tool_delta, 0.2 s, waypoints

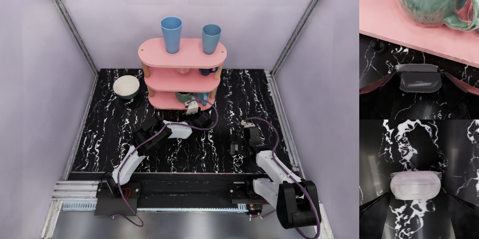R 309 953 370, 4 85 53, 100 -2 -5, 86. L 34 952 575, -26 36 90, 96 2 27, 68. Camera 973, -1 87 50, 100 1 0

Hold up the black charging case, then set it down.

R539499462501505499501 L516443463506502497460
